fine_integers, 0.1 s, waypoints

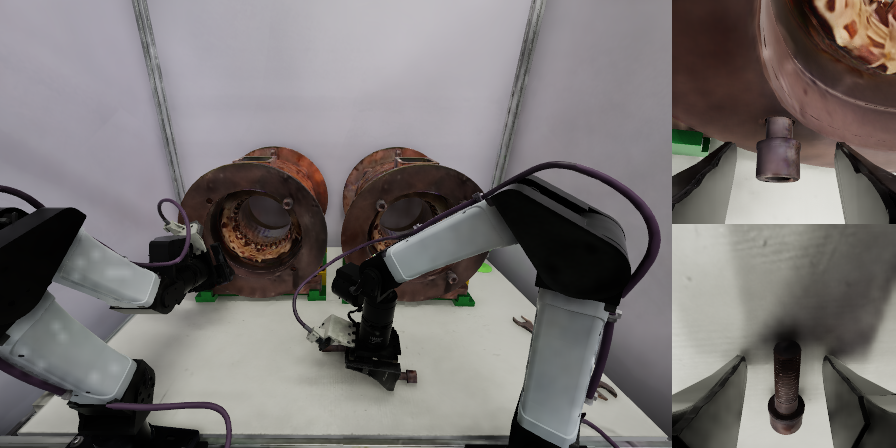R 170 -107 14, 1 7 -100, 100 -1 1, 45. L 352 320 111, 97 5 -26, 12 -95 27, 58. Camera -238 -42 500, 93 8 -37, 9 -100 0
17027,-10733,1404,-22024,-21776,-888,4462,35170,32037,11052,23478,4030,18202,5803

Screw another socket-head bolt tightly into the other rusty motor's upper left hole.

17027,-10733,804,-22209,-21511,-758,4388,34913,32046,10768,23841,3891,18208,7435
